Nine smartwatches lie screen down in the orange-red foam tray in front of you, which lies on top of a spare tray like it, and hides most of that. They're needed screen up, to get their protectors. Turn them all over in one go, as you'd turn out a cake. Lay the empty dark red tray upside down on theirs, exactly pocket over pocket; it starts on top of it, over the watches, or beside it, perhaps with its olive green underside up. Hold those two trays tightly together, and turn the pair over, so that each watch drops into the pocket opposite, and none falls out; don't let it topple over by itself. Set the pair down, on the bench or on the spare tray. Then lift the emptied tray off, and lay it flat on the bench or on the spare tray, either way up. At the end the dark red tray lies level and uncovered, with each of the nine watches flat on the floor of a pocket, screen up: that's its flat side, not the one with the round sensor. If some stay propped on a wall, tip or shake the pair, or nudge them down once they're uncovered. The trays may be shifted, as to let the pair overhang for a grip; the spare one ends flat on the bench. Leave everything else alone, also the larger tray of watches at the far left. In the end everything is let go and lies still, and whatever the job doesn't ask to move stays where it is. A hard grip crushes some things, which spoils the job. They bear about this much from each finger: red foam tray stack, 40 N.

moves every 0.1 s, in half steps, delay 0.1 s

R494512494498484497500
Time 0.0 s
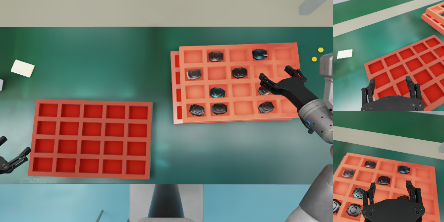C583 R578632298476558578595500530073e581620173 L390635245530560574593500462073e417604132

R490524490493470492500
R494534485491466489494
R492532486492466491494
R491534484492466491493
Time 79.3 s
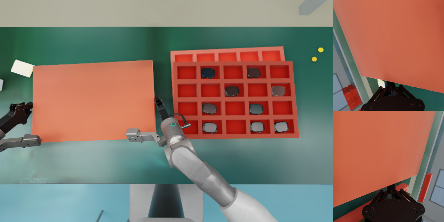C583 R490673286471564571475423559000e568624184 L372673280526565572476576440000e380590166

R479508491 L514510501
R480506493e499500510 L514508501
R480506493e499500510 L515508503
R482502496 L517506502
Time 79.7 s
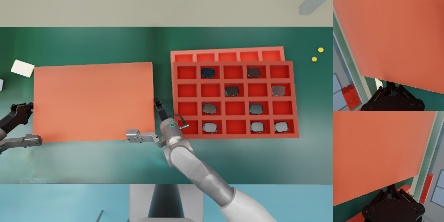C583 R489675285471564571475423559000e568624184 L371675280526565572476576440000e381592167

R482502496 L519506501
R480500497 L517506502
R480500497 L517506502
R479500496 L514506501
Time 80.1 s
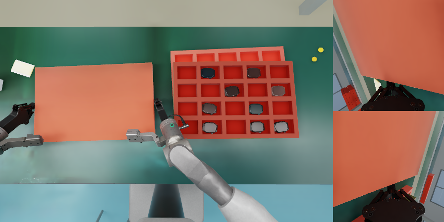C583 R489677285471564571474423559000e567624184 L371677280526565572476576440000e381593168

R479498496 L516504500
R481498495 L517504502
R481500495 L517506502
R481502495 L517506502
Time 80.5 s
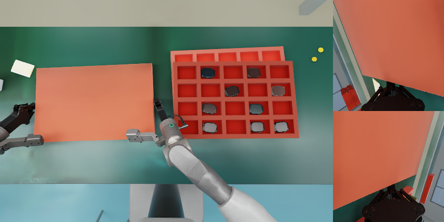C583 R489678285471564571474423559000e567624185 L371678280526565572476576440000e382594169

R481502495 L517506502
R481502495e501498511 L517506502
R483502494e503498510 L519504501
R484500493 L522500502
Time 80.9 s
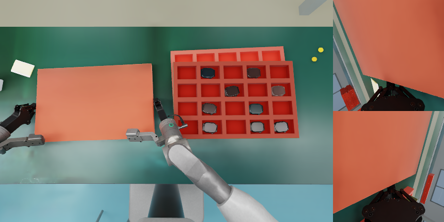C583 R489679286471564571475423559000e567624185 L370679280526565572476576440000e382594169

R484500493 L522500502
R486500492 L522500502
R486500492 L521500500
R485500490 L521500500
R486500492 L521500500
R486500492 L521500500
R498500492 L509500500
R509500492 L497500499
R510500494 L493500499
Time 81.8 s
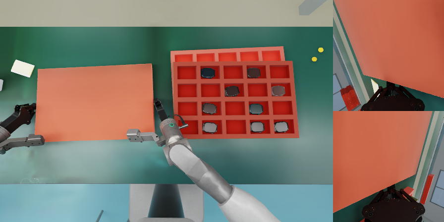C583 R489679285469564570474423558000e569624185 L371679280528564572477577441000e382594169

R509468495 L493472499
R506436494 L499444498
R505420488502500499522 L501430497501500502522
R505422481502500499522 L501434490498500501522
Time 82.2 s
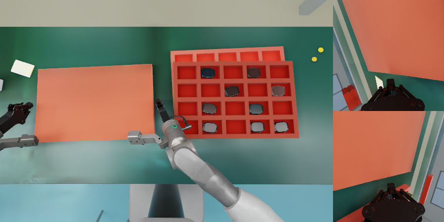C583 R491669283470565570474424559005e572623185 L369670280528564572477577441005e379589167

R500420472501498502540 L503434485498500501540
R503422464501498502532 L502434483501500502532
R503422457501500502540 L503436480500502500540
R503424448500500500528 L501434477498502501527
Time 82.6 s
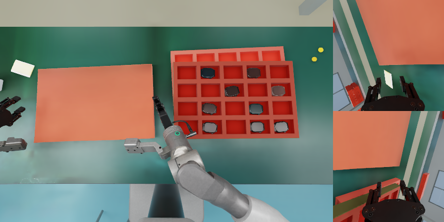C583 R492651275470564570474424559063e576622184 L369655276527564572477577440063e377581160

R499454466500498500515 L501460486500500500515
R496486489 L502486496
hold
hold
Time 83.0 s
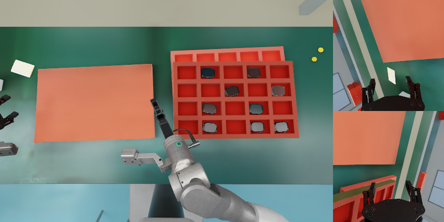C583 R492647272469564570474423559072e579622181 L370652275527564572477577440072e377579157

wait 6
R524500489501510513500
R546498476500518528500
R562504467495522532500
R563504469495522532500
